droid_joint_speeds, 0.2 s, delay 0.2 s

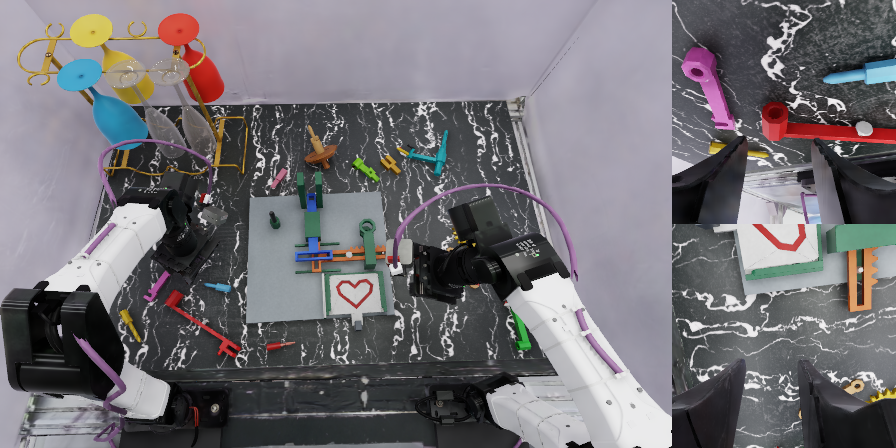R joints 17 74 64 -66 -30 -63, 217 -179 164, 5 52 -85, 99 -10 0, 38. L joints -5 104 72 -63 -6 23, 270 313 66, -8 10 -99, -47 -88 -5, 47. Camera 73 -3 839, 37 -2 -93, -2 -100 1

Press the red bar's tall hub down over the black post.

[0.00, 0.00, 0.00, 0.00, 0.00, 0.00, 0.57, 0.07, 0.03, -0.01, -0.02, -0.04, 0.12, 0.50]
